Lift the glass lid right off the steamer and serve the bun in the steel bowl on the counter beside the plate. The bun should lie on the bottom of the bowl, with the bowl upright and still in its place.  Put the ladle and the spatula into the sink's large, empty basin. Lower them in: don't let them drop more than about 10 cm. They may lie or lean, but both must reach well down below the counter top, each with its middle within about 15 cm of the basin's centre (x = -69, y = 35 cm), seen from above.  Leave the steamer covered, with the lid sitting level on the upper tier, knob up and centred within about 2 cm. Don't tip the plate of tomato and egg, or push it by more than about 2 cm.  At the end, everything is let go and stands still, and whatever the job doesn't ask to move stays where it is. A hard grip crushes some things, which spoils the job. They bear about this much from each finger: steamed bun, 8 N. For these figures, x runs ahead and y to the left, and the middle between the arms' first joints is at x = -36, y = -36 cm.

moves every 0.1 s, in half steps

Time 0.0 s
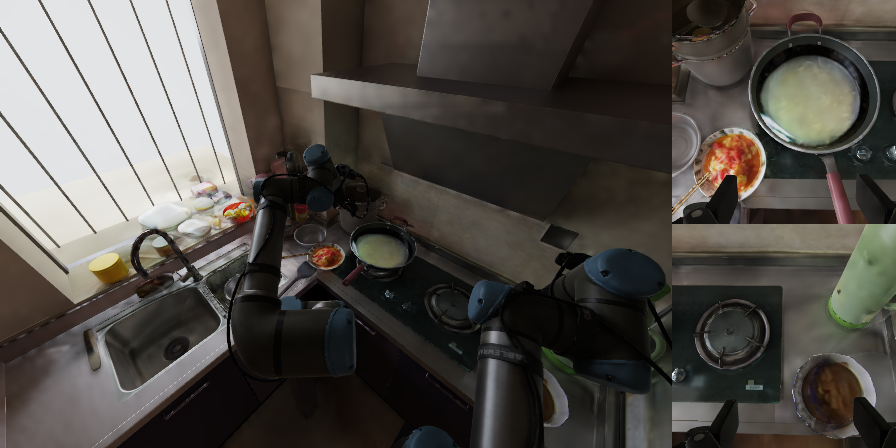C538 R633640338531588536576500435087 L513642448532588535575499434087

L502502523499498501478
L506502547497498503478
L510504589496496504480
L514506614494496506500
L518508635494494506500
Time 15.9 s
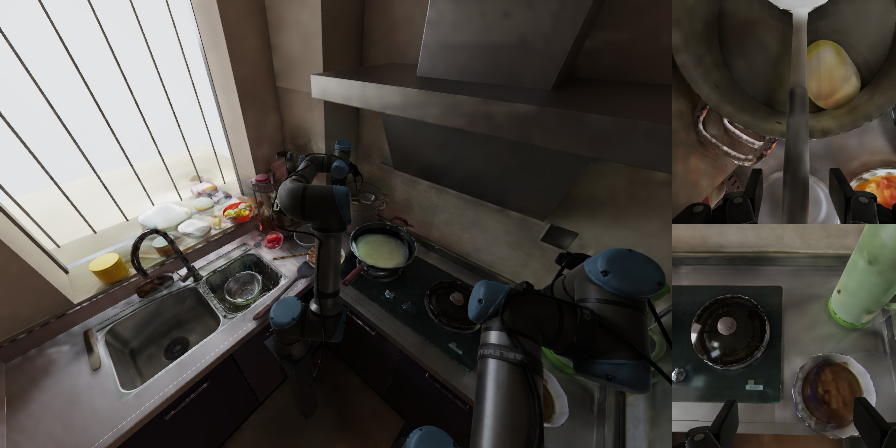C538 R633640338531588536576500435087 L506682538496599516552516416053

L499510501
hold
hold
hold
L500500500500500500460
L500500500500500500460
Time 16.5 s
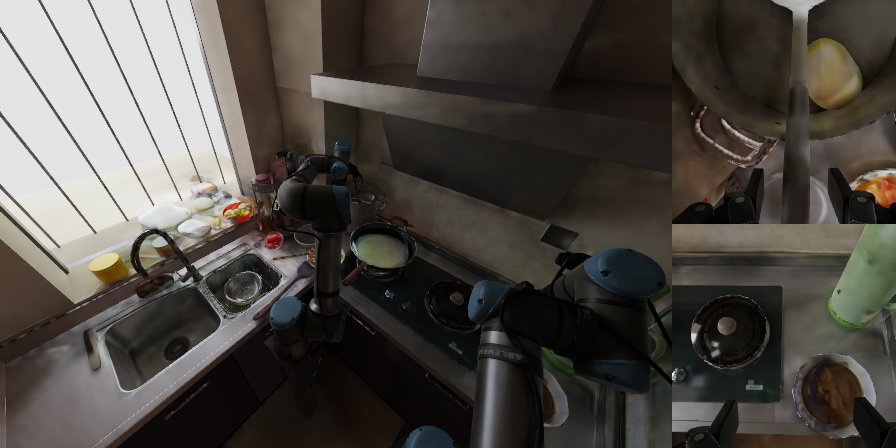C538 R633640338531588536576500435087 L506682538496599516552515416044

L500500500500500500460
L500500500500500500464
L500500500500500500479
L500500500500500500480
L500500500500500500480
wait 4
L497476497
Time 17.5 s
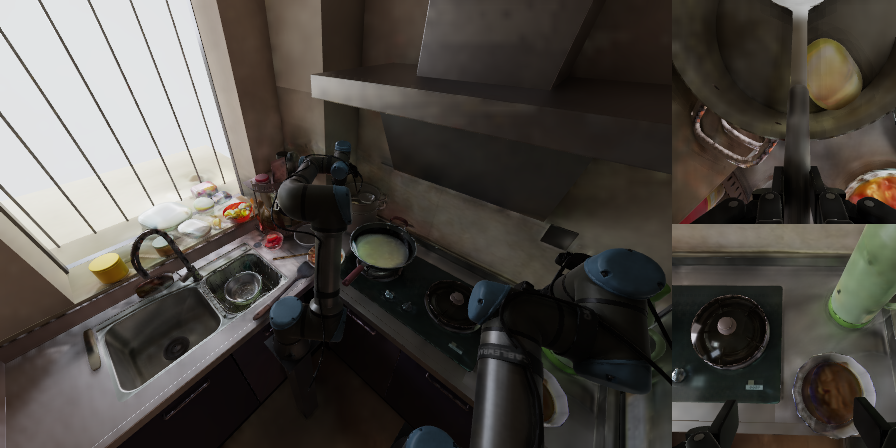C538 R633640338531588536576500435087 L506682538496599516552515416020

L496452496
L493424493
L492414491
L481412477
L473416465
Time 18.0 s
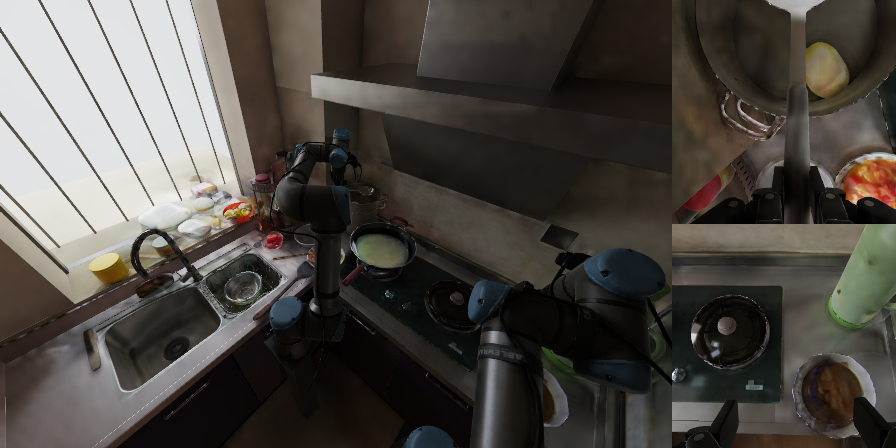C538 R633640338531588536576500435087 L504666535496599515552515416020

L448420436
L430420418501498499490
L409448396501494499490
L404474393500490497490
L397504391502488496490
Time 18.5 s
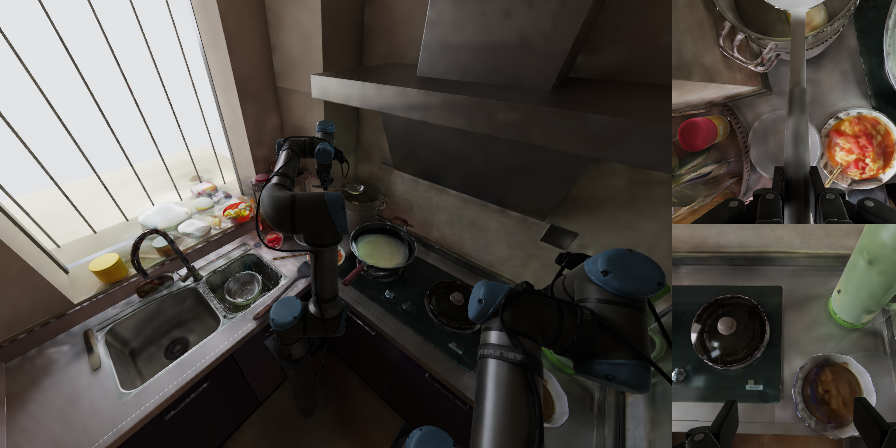C538 R633640338531588536576500435087 L485655514496599515556515418020

L395514395502486496490
L395524395503486497490
L395526395503486497490
L394528394502486496490
L395528395502486496490
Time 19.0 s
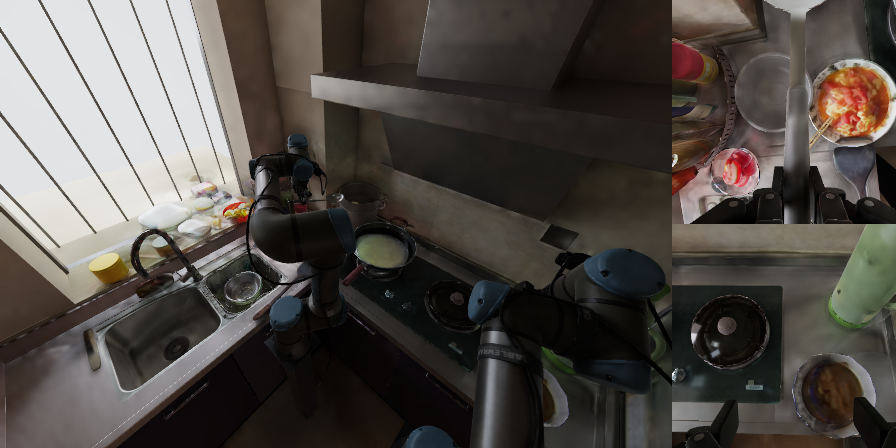C538 R633640338531588536576500435087 L461661490498599516565513425020

L395528395502486496490
L395528395503486497490
L395530395502486496490
L397532397502486496490
L397534397502486496490
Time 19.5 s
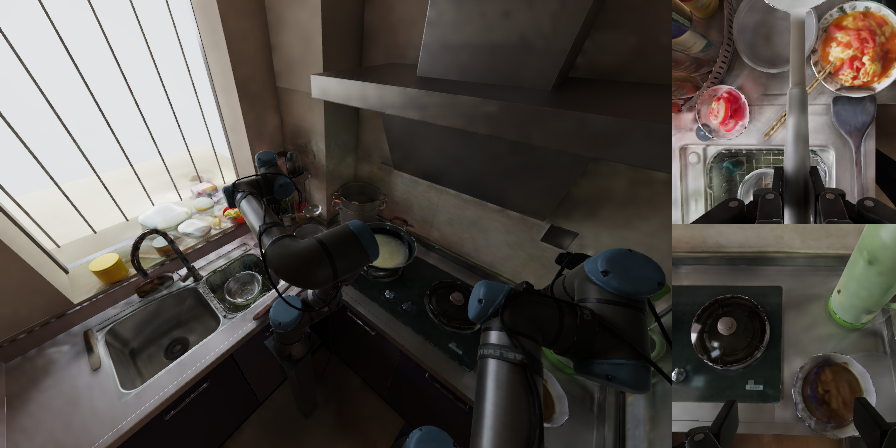C538 R633640338531588536576500435087 L436668466499599517574512433020

L395534398502486496490
L395536398502486496490
L395536398502486496490
L395540398502484496490
L396540400502484496490
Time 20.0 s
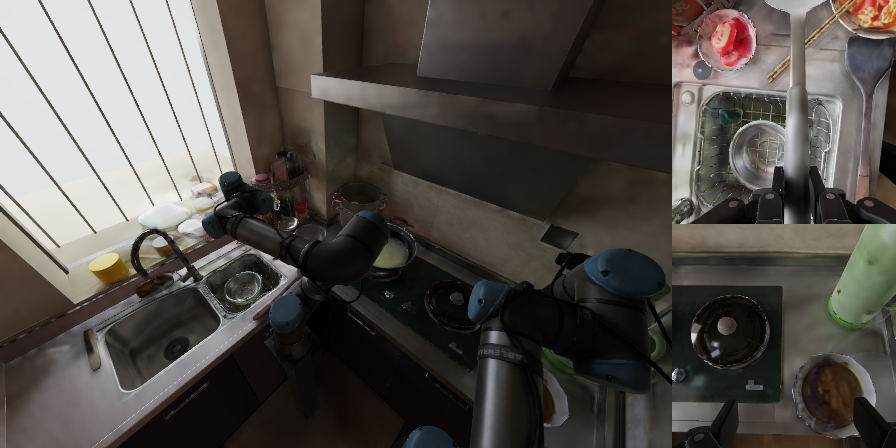C538 R633640338531588536576500435087 L411676443500598518581510443020

L395544401503486494490
L396544403503486494490
L395546401502486493490
L396546403500484494490
L395548404503486494490
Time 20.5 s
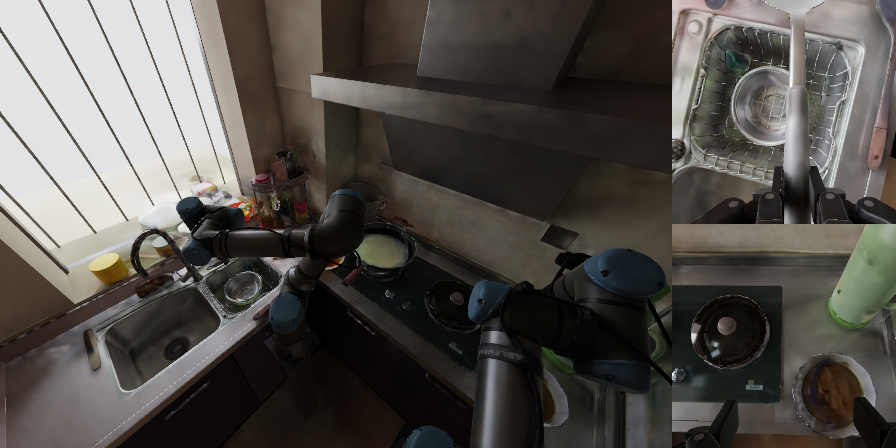C538 R633640338531588536576500435087 L387687420503598520588507453020

L395550407503486494490
L395554407503486494490
L395554407502484493490
L393554405503484494490
L392552407503486494490
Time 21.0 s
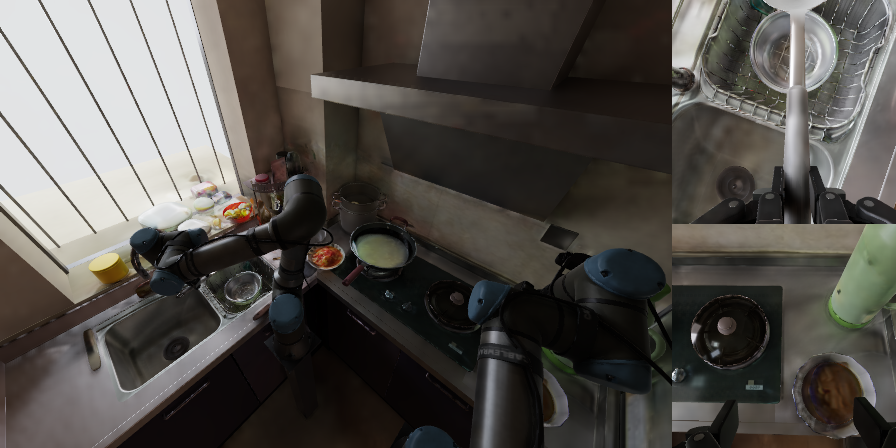C538 R633640338531588536576500435087 L363699398505597522593503464020

L395552407503486494490
L395554407503486494490
L395554407503486494490
L393554408503486494490
L395558412500486494490
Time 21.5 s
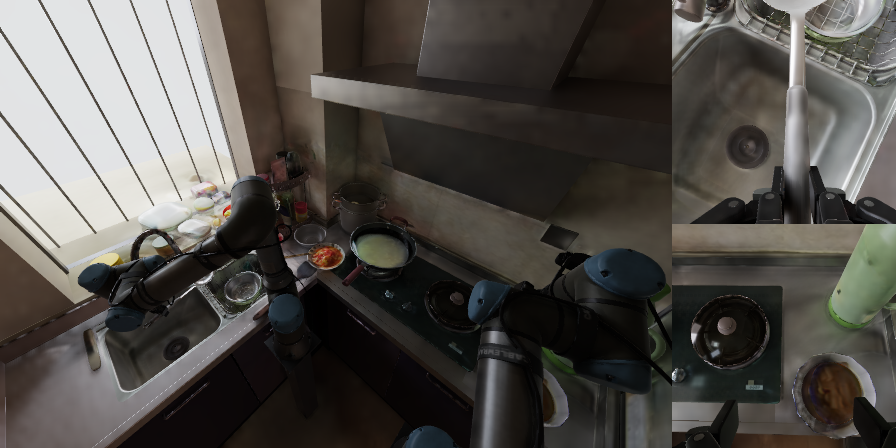C538 R633640338531588536576500435087 L338711377507596525597499475020

L395564415502488496490
L408568430500492497490
L419568444
L443554466
L460540475
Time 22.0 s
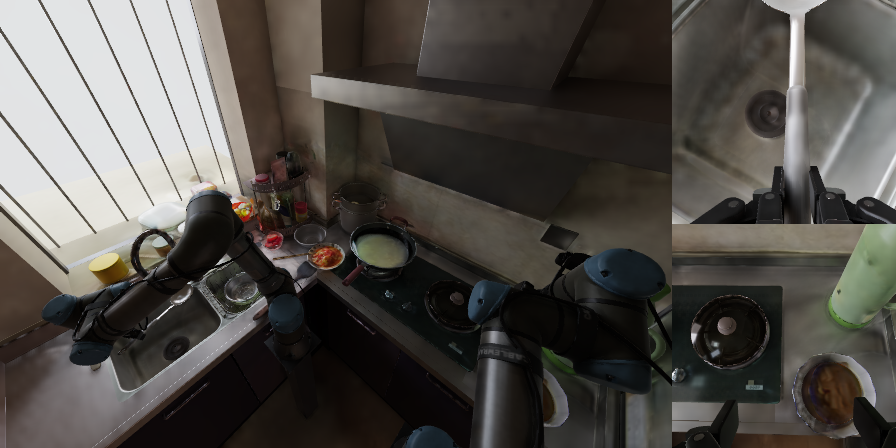C538 R633640338531588536576500435087 L319726363508596526598498480020

L483518488
L492508494
hold
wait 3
L500524500
L500548500
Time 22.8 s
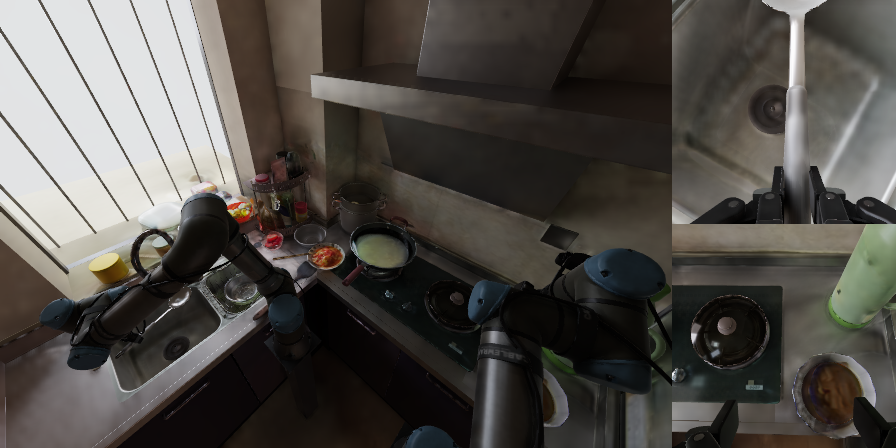C538 R633640338531588536576500435087 L318729362507596526598498480020

L501590501
L501612501
L503630500
L503632500
L503622500
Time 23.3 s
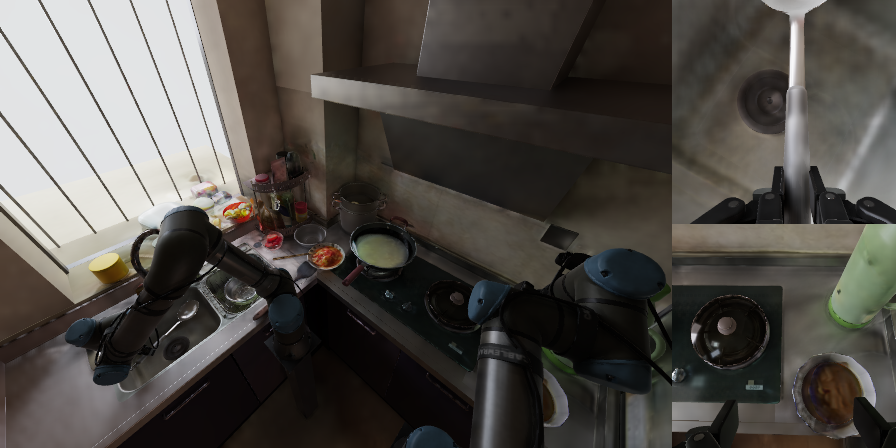C538 R633640338531588536576500435087 L317756362507596526598498479020

L503608500
L503584500
L503572500
L501556501
L501550501
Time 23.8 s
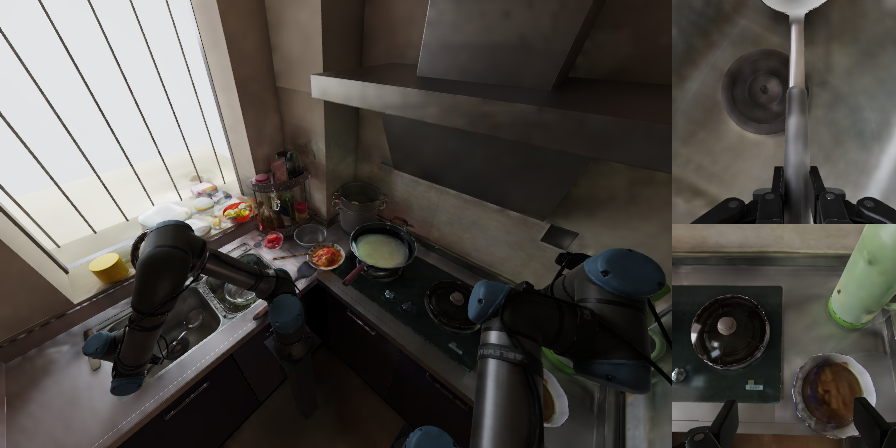C538 R633640338531588536576500435087 L318774362507596526598498479020

L501528501
L501512501
hold
hold
L501500501500500500528
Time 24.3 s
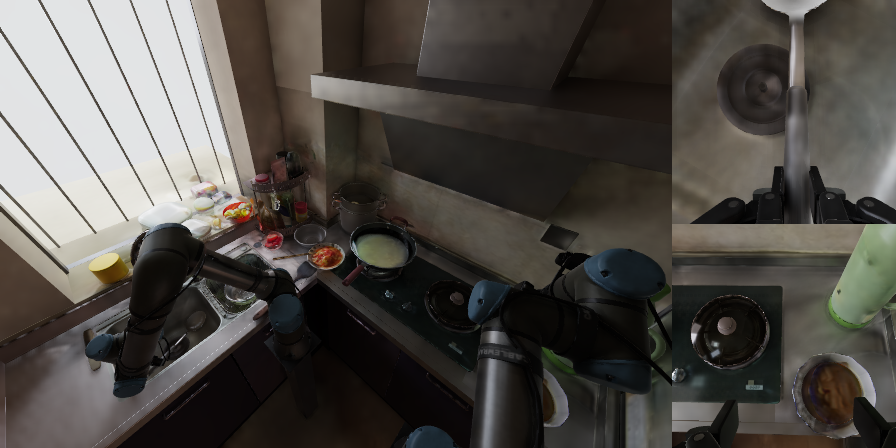C538 R633640338531588536576500435087 L318776362508596526598498480020

L501500501500500500528
L500498500500500500528
L500498500500500500518
L500498500500500500506
hold
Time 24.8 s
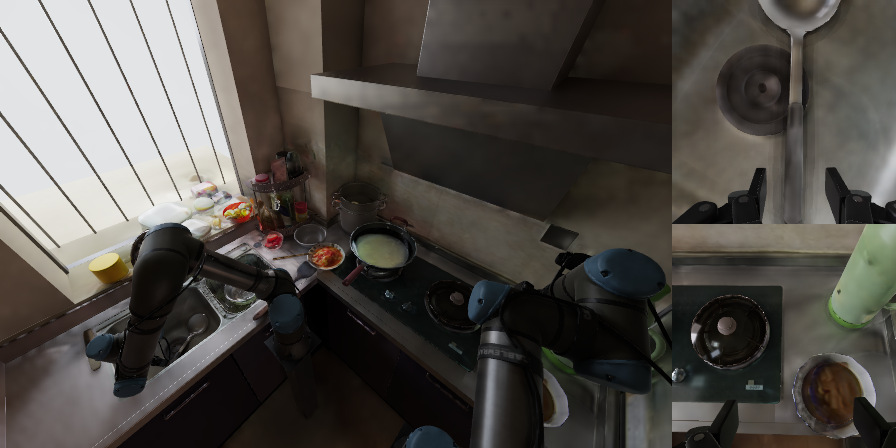C538 R633640338531588536576500435087 L318776362508596526598498480048

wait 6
L504474499
L509448497
L516404493
L521378491
L527356491
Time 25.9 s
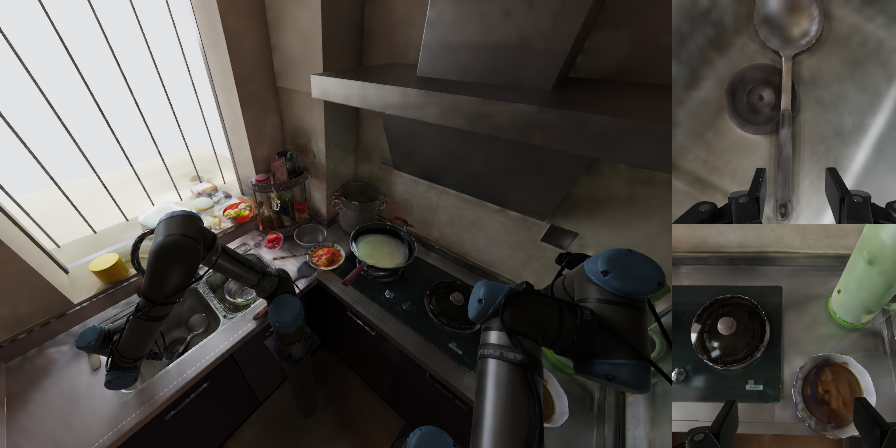C538 R633640338531588536576500435087 L321758361508596526598498479048

L530354494
L546362511500504500500
L562370527500506500500
L585394555499510501500
L594412570499512501500
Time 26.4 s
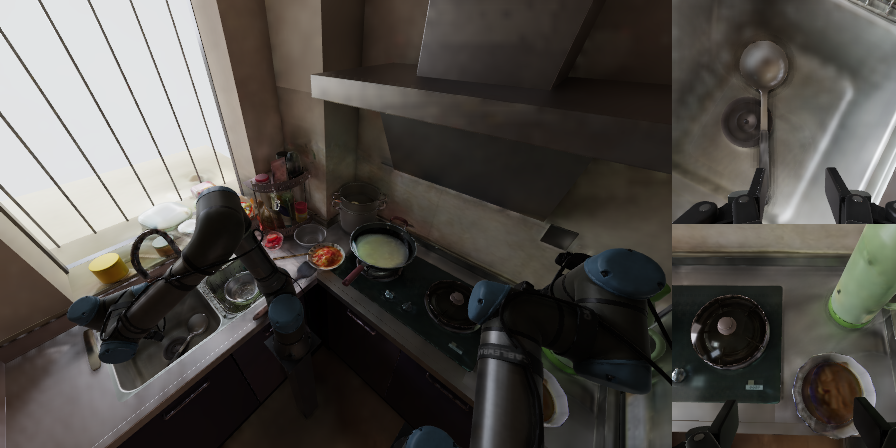C538 R633640338531588536576500435087 L335728368508596525597498475048

L605432585499514501500
L605438585499516501500
L614450585499516501500
L618456581499516501500
L627466575499514501500
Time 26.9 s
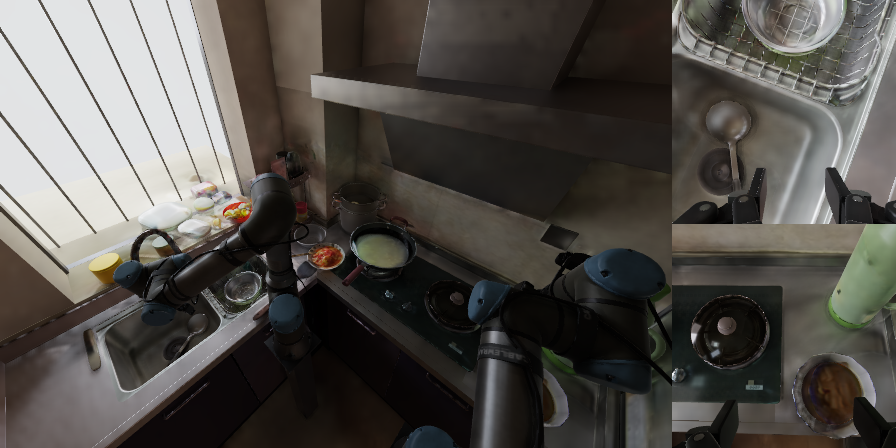C538 R633640338531588536576500435087 L361715387510597523593499464048

L630472573497514503500
L633482567499514501500
L636488564499516501500
L637496560499516501500
L639498559497516503500
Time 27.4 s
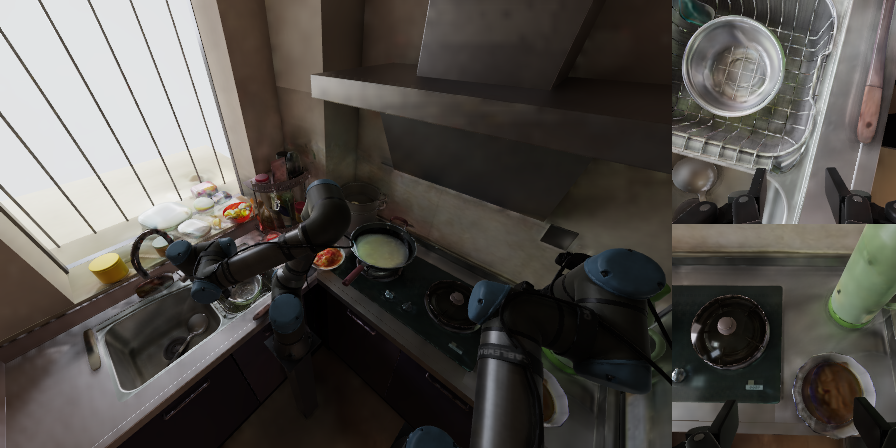C538 R633640338531588536576500435087 L392712402511597520588500453048

L640502557499514501500
L641504556499514501500
L640506554499514501500
L640506554499514501500
L625506547497512500500
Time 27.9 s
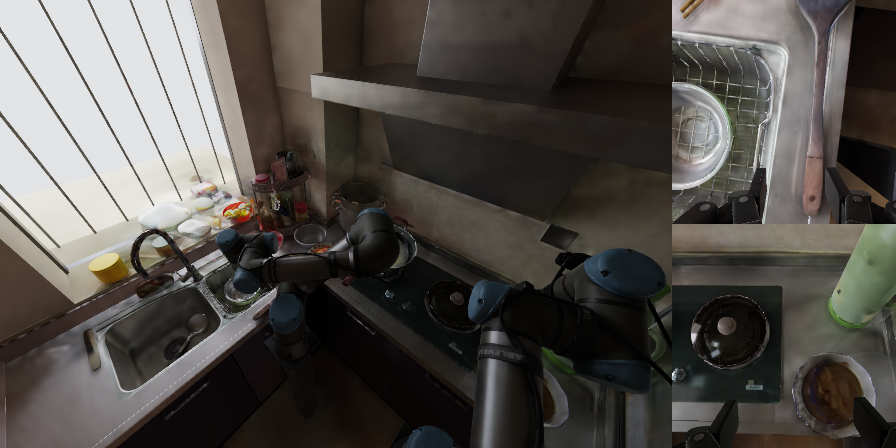C538 R633640338531588536576500435087 L424712415512598517582500443048

L611504544497512500500
L578504530500508500500
L559502521500506500500
L527502511
L514500506
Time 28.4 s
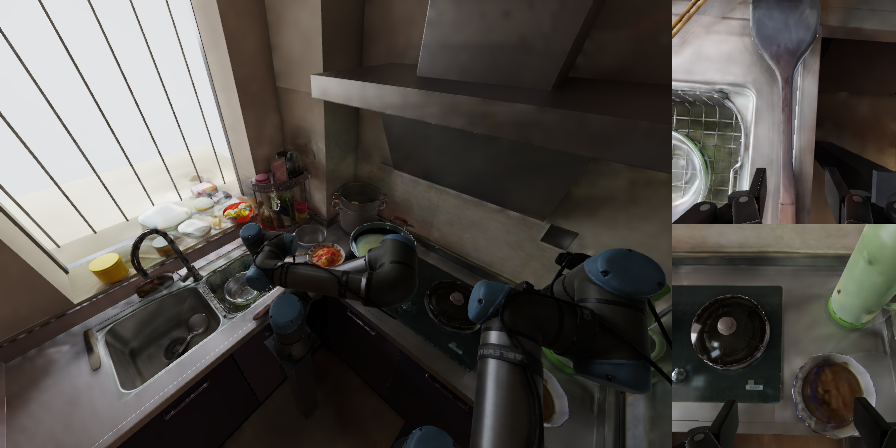C538 R633640338531588536576500435087 L439713421513598516579500439048

L500502500
L500502500
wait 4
L500524503
L500548506
L501580507
L501592510
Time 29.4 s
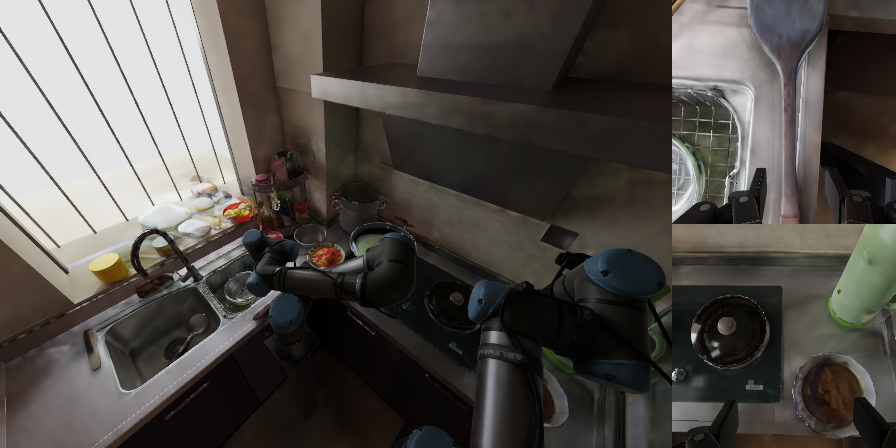C538 R633640338531588536576500435087 L439723422513598516579500439048

L503586509
L503570509
L504556507
L505552509
L505546509
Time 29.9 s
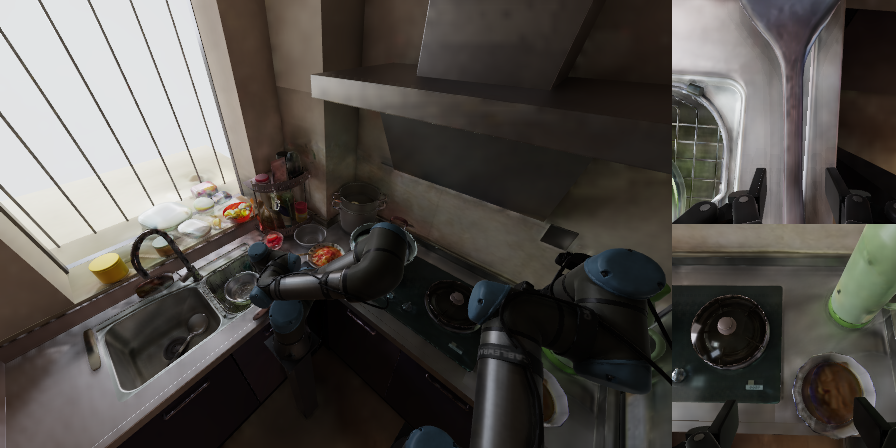C538 R633640338531588536576500435087 L440738424513598516579500439048

L505542509
L504524504
L503510503
hold
hold
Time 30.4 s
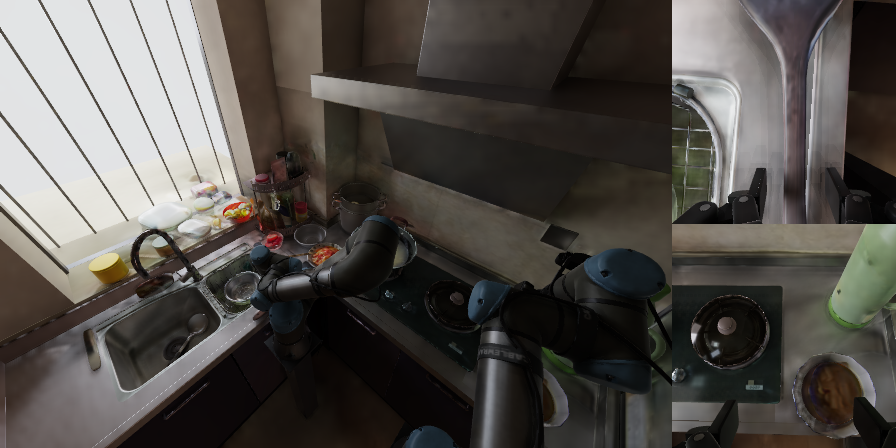C538 R633640338531588536576500435087 L440742424513598516579499439048

hold
hold
L500500500500500500460
L500500500500500500460
L500500500500500500460
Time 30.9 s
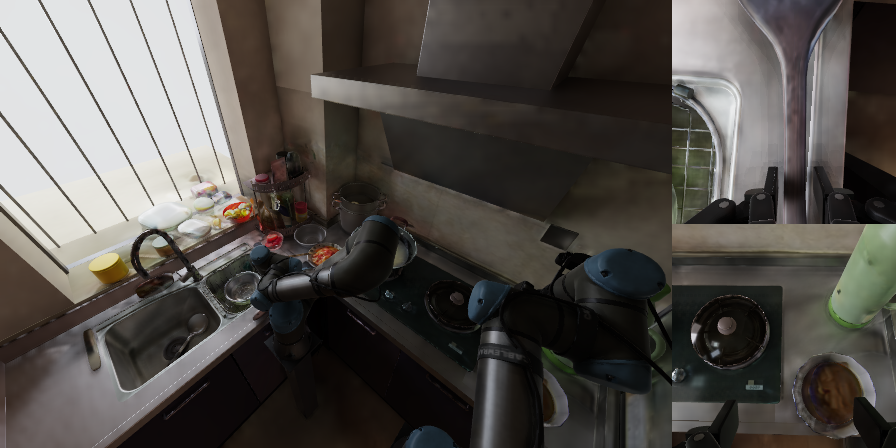C538 R633640338531588536576500435087 L440742425513598516579499439026

L500500500500500500470
L500500500500500500478
L500500500500500500479
L500500500500500500479
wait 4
L489488486497500503490
L478476474493500507490
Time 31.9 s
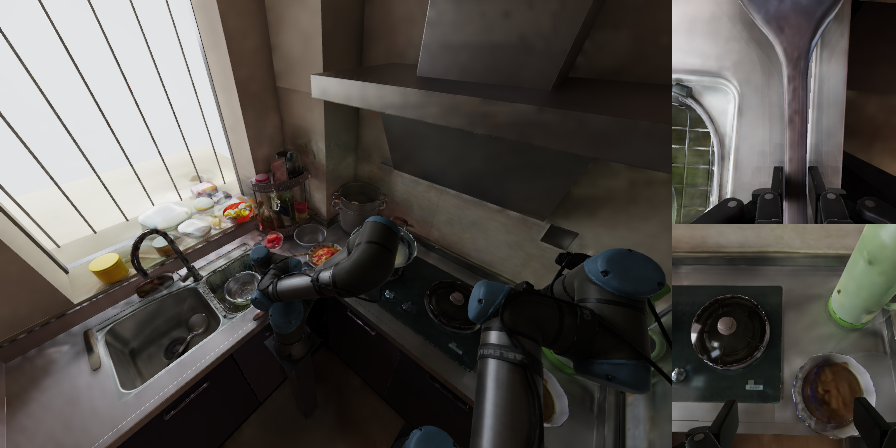C538 R633640338531588536576500435087 L440741423512598515579499439021

L461450471494500506490
L457432481
L431418477501498499490
L412418471503498497490
L385440457504496496490
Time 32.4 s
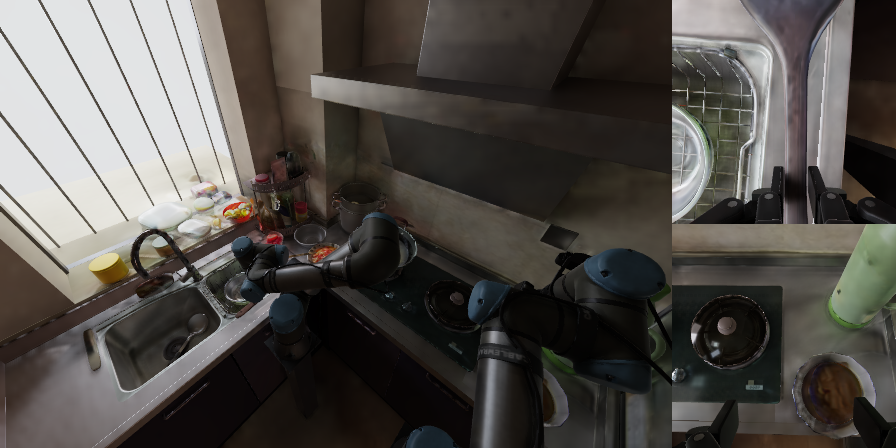C538 R633640338531588536576500435087 L425726417512598514580499439021

L377462452504494496490
L370480444503494494490
L368480446502494496490
L368484443502494496490
L368484443503492497490
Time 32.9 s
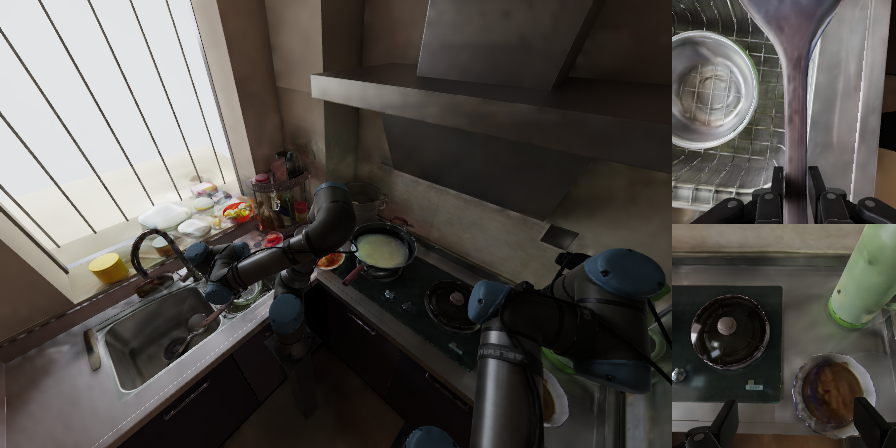C538 R633640338531588536576500435087 L395720405515597517582498443021

L369488440503490497490
L367488441503488497490
L369494440502484496490
L370494439503482494490
L371502437503476494490
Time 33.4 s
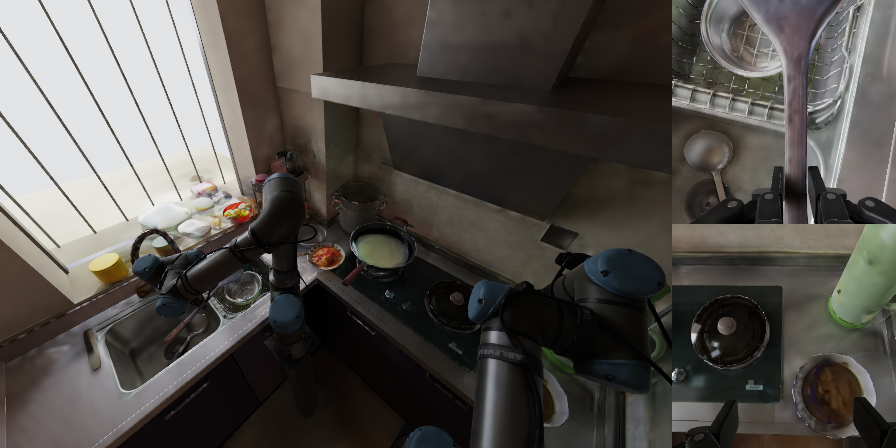C538 R633640338531588536576500435087 L365719391516596521588496453021

L372504434502474496490
L373512433502468496490
L374516432502464496490
L379522433503460494490
L384522436500462494490
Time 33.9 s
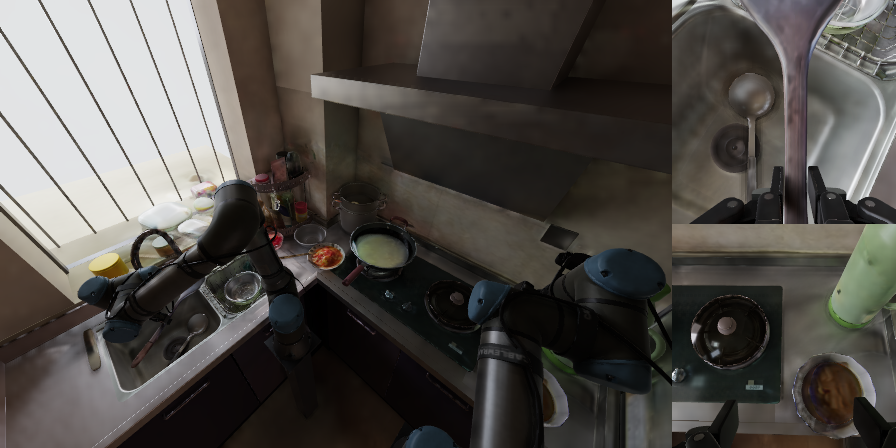C538 R633640338531588536576500435087 L337722376513596526597493479021

L406530462502472496490
L424536487500480497490
L453538512501490499490
L468532519
L488518517
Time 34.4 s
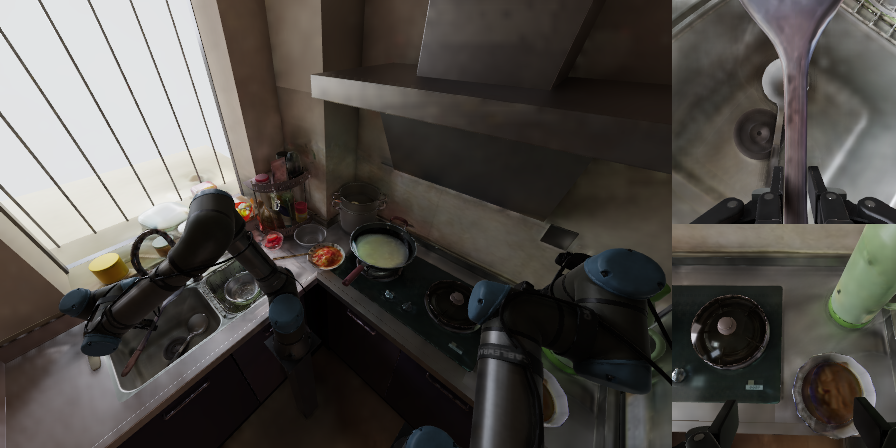C538 R633640338531588536576500435087 L323729375512595528599491490021

L493508507
hold
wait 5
L500524500
L500548500
L503590500
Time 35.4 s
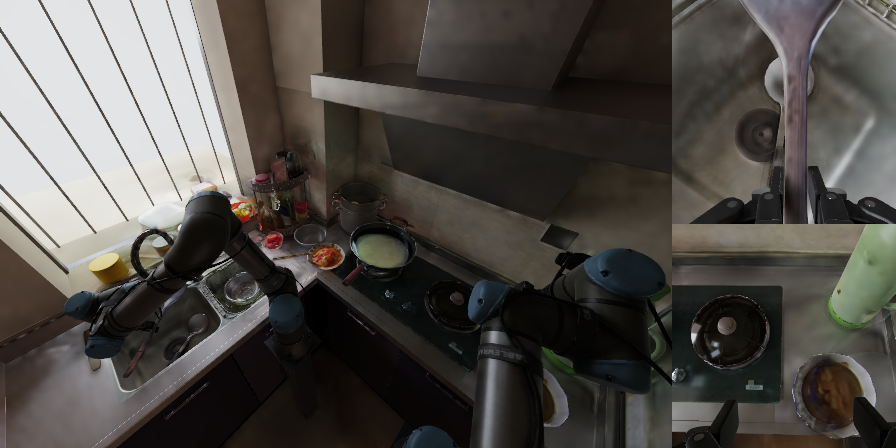C538 R633640338531588536576500435087 L322735375511595528599491490021

L503614500
L503634500
L503634500
L503622500
L503608500
